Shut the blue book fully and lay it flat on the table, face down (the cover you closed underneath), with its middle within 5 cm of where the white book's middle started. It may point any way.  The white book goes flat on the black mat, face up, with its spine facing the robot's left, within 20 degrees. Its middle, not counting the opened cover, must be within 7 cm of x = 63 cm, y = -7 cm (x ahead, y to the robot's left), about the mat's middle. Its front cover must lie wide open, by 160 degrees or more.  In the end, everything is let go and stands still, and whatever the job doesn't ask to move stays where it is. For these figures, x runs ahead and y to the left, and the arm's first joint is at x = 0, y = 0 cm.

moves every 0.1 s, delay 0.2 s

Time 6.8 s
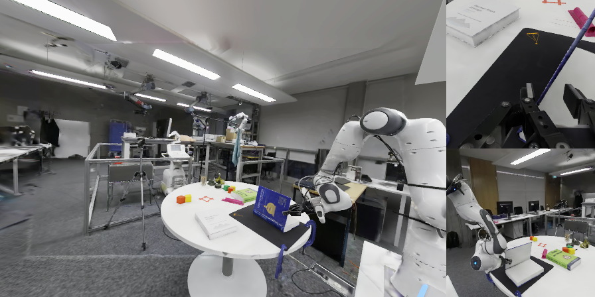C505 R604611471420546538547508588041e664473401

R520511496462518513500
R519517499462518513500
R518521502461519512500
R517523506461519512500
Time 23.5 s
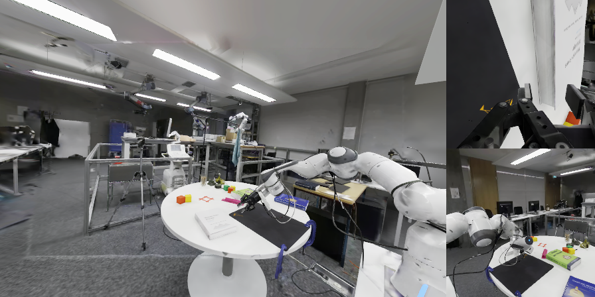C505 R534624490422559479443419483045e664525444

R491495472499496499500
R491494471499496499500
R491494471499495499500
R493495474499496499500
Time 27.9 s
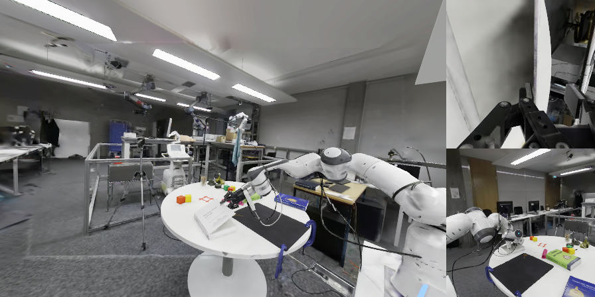C505 R503610472419555480451417474033e646525437

R490490503508501491476
R492491503507501491485
R494493503505501492494
R495495504503501494500
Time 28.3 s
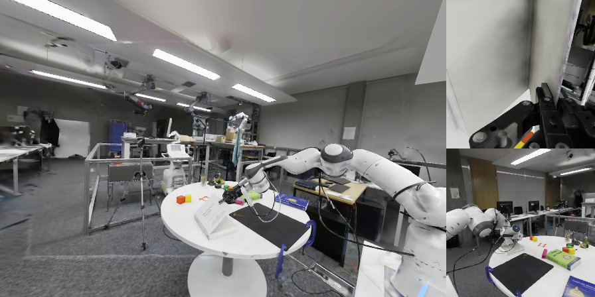C505 R500607471423561484446423466004e641520432

R497497505502501496500
R498499506
R499500506
R499500506
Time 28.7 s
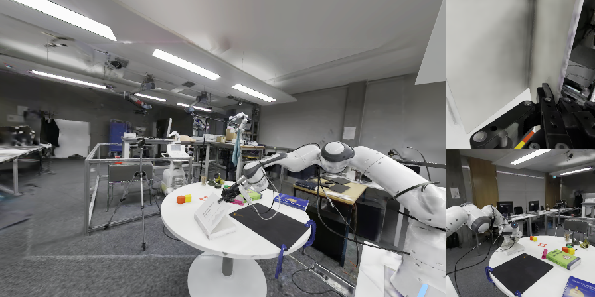C505 R499605471425565486443426464004e639517429

R499500506
R500500506
R500500506
R500501506
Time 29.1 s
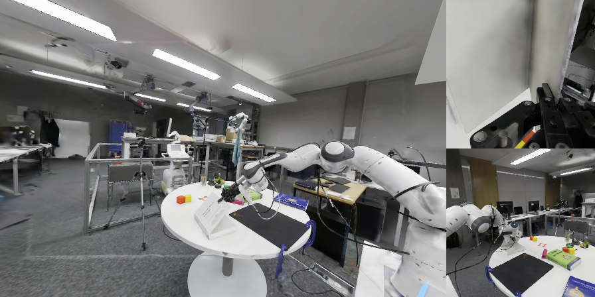C505 R499605471426566486442427464004e638517429

R499500505
R499500504
R499500502
hold
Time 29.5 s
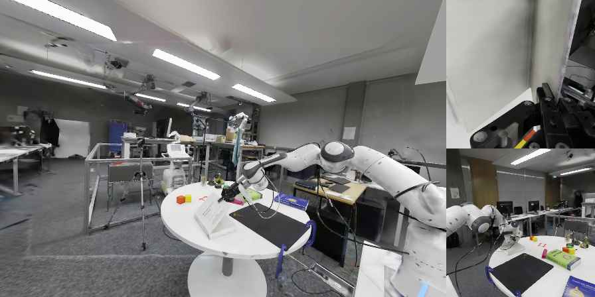C505 R499605472426566486441428464004e638517429

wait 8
R498498499500500500496
R497496499501500499496
R495490497503500496496
R493484495505500493496
R491474493507500488496
R492464491509500485496
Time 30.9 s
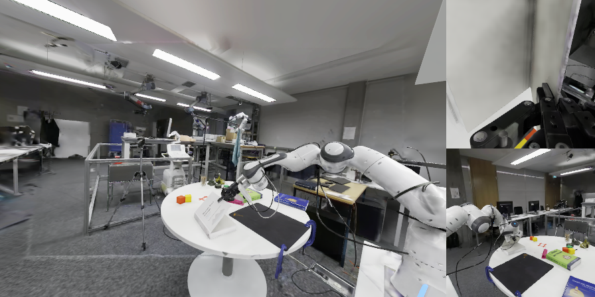C505 R498605473427568488440429463004e636516427

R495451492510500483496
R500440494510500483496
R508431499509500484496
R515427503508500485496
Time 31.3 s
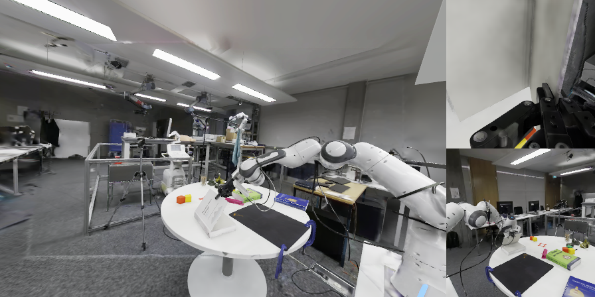C505 R494597471438578495431442457004e631511418

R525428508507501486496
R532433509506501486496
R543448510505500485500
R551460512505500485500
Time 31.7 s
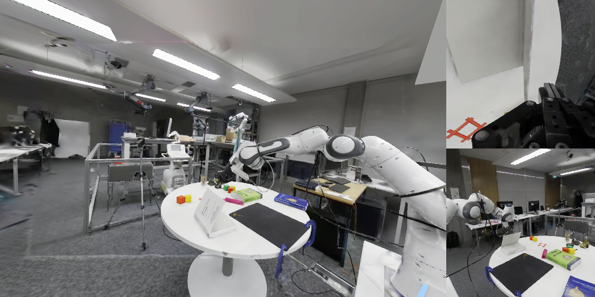C505 R496573474447585503425455452000e631502411

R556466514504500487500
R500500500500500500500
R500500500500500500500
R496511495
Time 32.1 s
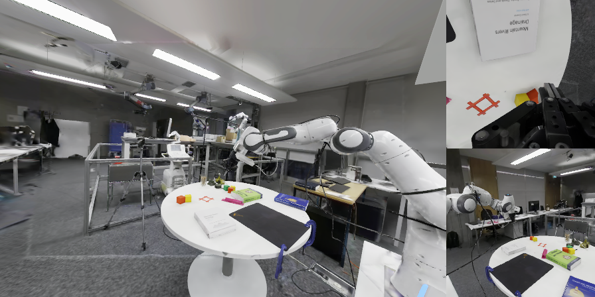C505 R505559480453588509421463450000e634496408

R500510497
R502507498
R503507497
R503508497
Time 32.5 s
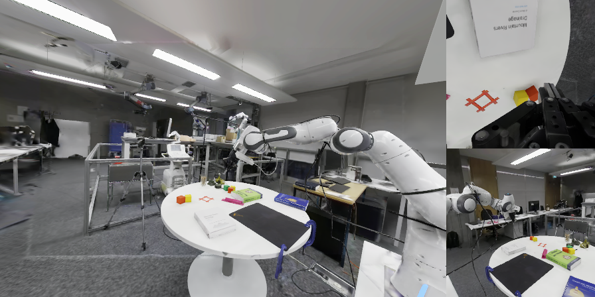C505 R503559480452588509422463450000e634496408

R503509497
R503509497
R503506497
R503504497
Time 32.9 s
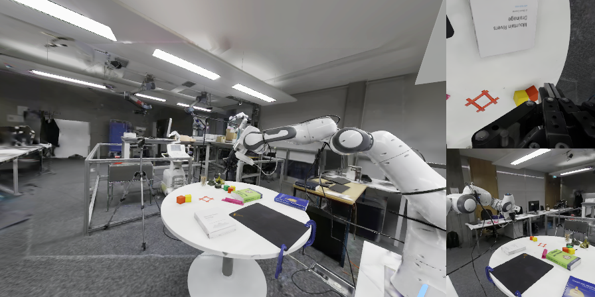C505 R503560480453588508422463450000e633497409

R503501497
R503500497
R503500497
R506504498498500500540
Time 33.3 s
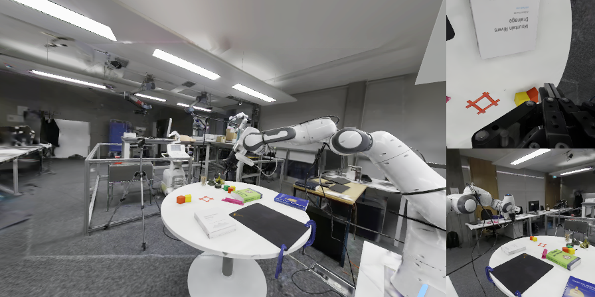C505 R503561480453588508422463450000e633497409

R508507499497500501540
R516517501495500503540
R523525504493501505534
R532536507491501507525
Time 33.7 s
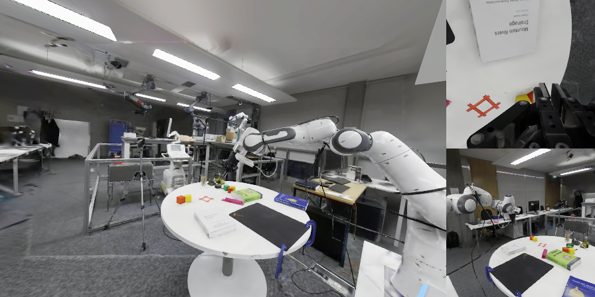C505 R504564479453588506421461452020e634497410

R538543506489501509516
R542546505487501510508
R543546503487501511500
R542545503488501511500
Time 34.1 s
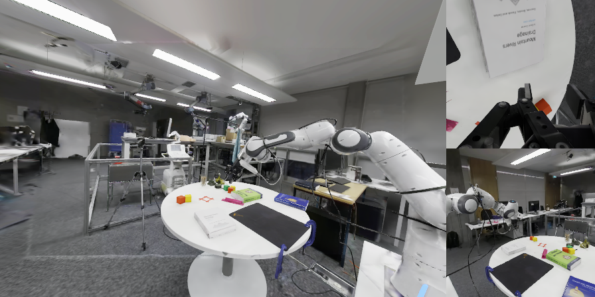C505 R513578483447585496423450461045e639496414

R539545503488502511500
R534546503488502511500
R530547504489502512500
R521546505491502512500
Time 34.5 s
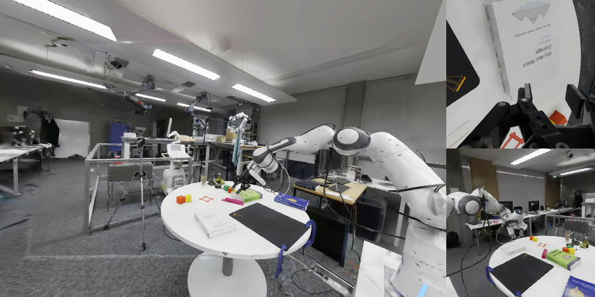C505 R527594484440579485427439471045e647497422

R514545505492502513500
R502543503494501513500
R493542502496501514500
R486536503498501513500
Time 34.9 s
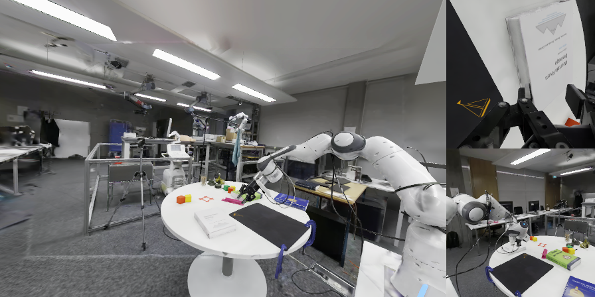C505 R535610484433571477432429480045e652504430

R482531505499502513500
R481519509500502511500
R483510511501502509500
R486501513501502507500
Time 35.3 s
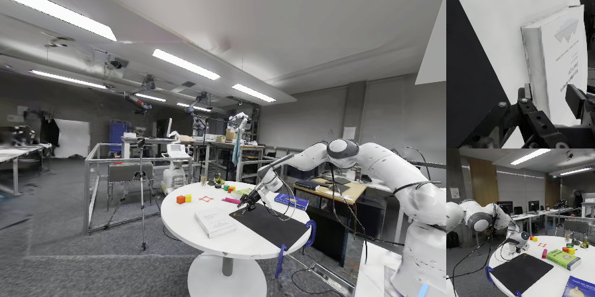C505 R534623481428564474439423483045e654513436

R489494514502502506500
R491491513502502505500
R492491512502502505500
R493492511502502504500
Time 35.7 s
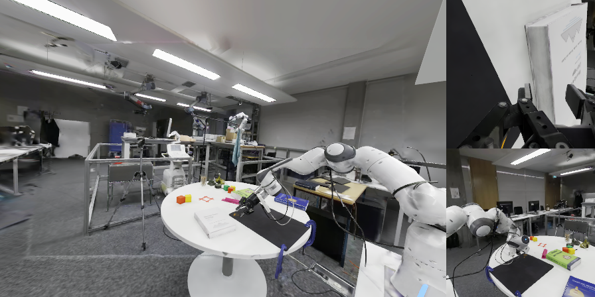C505 R532625481426562473440421484045e654518438

R494493511502502504500
R495495509502502503500
R497497506
R498499503
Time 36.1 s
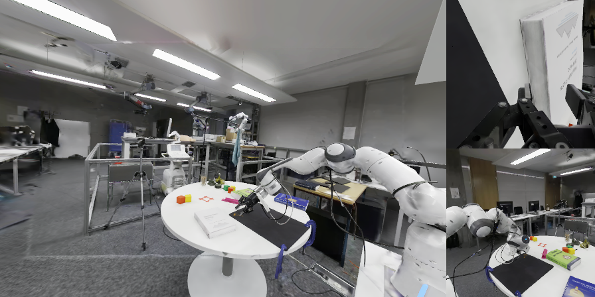C505 R531623483424560475442420483045e654518439

hold
hold
hold
hold
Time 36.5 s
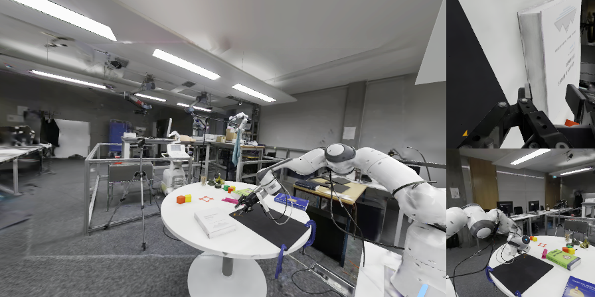C505 R530623484423559476443419483045e655519439

hold
R498502499
R495503499500499501500
R487508499499499502500
R480513499499499503500
R472518499499499504500
R466522499499499505500
R466519497499499505500
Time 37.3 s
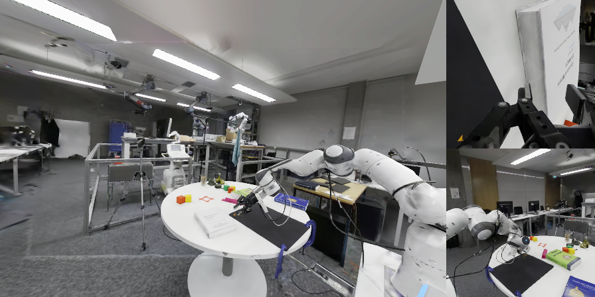C505 R527625484422557476445418484045e653523440

R469515496499499504500
R473509495499499503500
R476505494
R479501494
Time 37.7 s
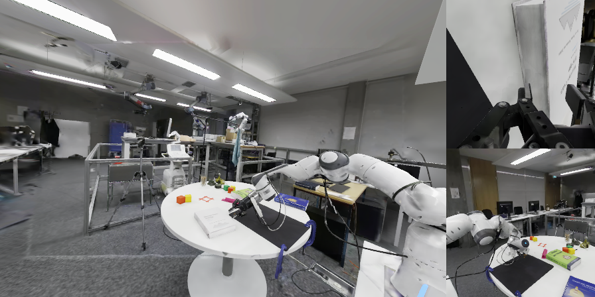C505 R518630482420554475448416485045e648531439

R481499493
R485494494
R489491495
R491487496
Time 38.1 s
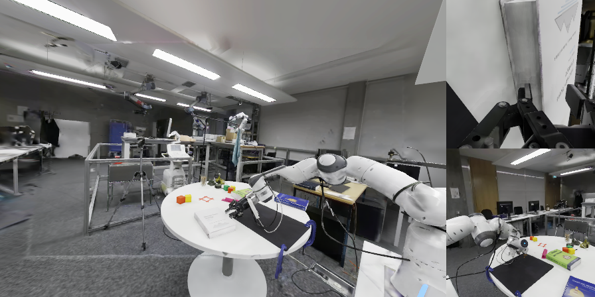C505 R513630480419553474450415484045e645534438

R491483495
R488478494
R486474492
R484469489
R482466487
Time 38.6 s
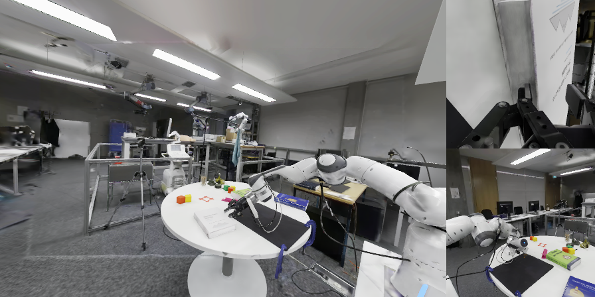C505 R512628480419552475450415483045e644533438

R481465485500499498500
R481467485501499498500
R481470489506499498500
R480473493510499499500
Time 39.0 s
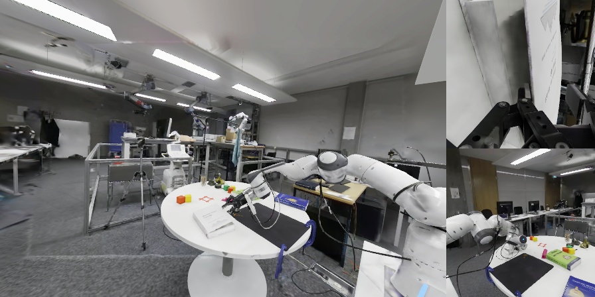C505 R506620478418551475452414483045e643530436

R482475494512498498460
R483477494514497496460
R487480494512497493460
R491483494511497490467
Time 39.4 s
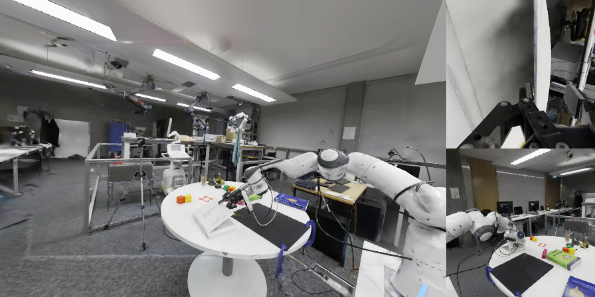C505 R500612476417552480453416475033e639526433

R495487495509499488476
R497488496508500487485
R499490497506500489495
R500491498504500491500
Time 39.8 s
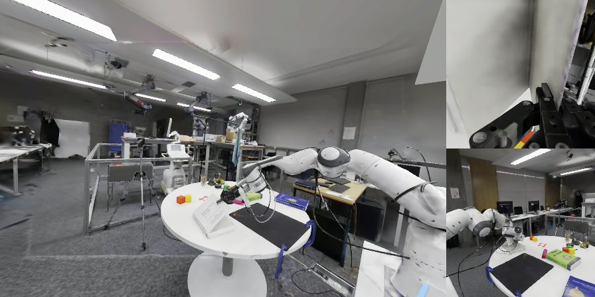C505 R496609475421559483448421466004e635523429

R502494499503500493500
R503495500502500495500
R504496500501500496496
R504497500501500496496
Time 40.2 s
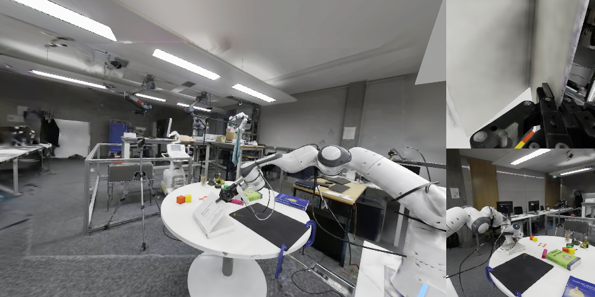C505 R495607474424563485445425464004e633521426

R504497500501500496496
R504497500501500496496
R505497501500500497496
R505498501
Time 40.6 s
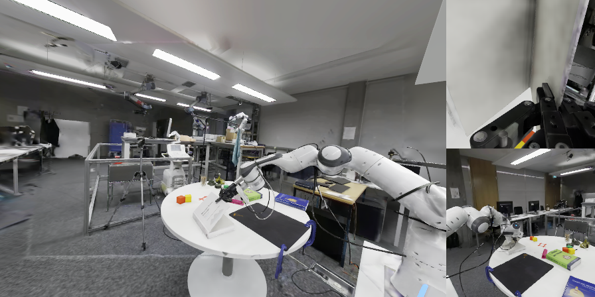C505 R495607474425565486443426464004e632520425

R506499501
R505499501
R504499501
R503499500
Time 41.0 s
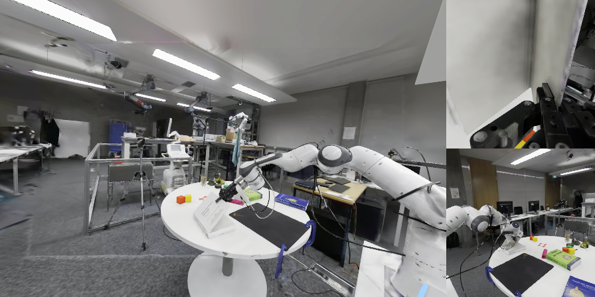C505 R496607474426566486442427463004e632519424

R502499499
R502499499
hold
hold
